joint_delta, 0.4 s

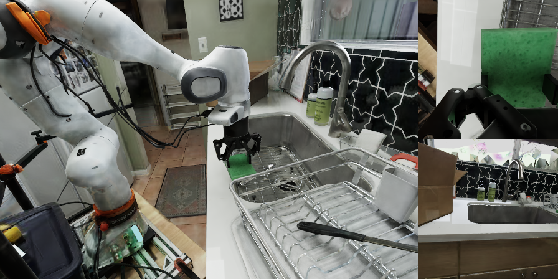R joints -29 -21 -12 -147 -5 127 88, 310 -275 316, 0 0 -100, 80 -59 1, 64. Camera -113 -626 683, 60 67 -44, 70 -70 -11

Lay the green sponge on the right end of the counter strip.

R456413504396479512556460
